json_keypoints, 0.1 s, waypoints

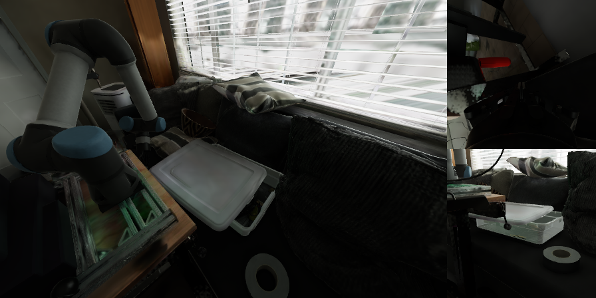R 141 277 269, -40 -56 -72, 42 59 -69, 1. Camera 40 -546 905, 53 59 -61, 72 -70 -6
{"arm": {"points": [189.8, 344.5, 355.4, 136.8, 270.7, 276.4, 145.7, 283.2, 261.6]}}

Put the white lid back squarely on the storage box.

{"arm": {"points": [201.7, 332.1, 354.0, 148.5, 258.4, 275.1, 157.0, 270.3, 260.8]}}
